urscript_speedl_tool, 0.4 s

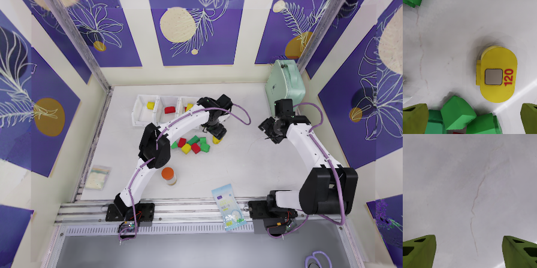R 298 729 434, 0 91 41, 70 29 -65, 50. L 48 769 471, 9 97 21, 74 7 -67, 71. Camera 853, -1 86 51, 100 1 0

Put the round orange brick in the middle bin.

speedl(in_tool([0.000, 0.000, 0.000, 0.00, 0.00, 0.00]), a=5) # right
rq_move(117) # right
speedl(in_tool([0.000, 0.012, 0.005, -0.05, 0.00, 0.05]), a=5) # left
rq_move(59) # left
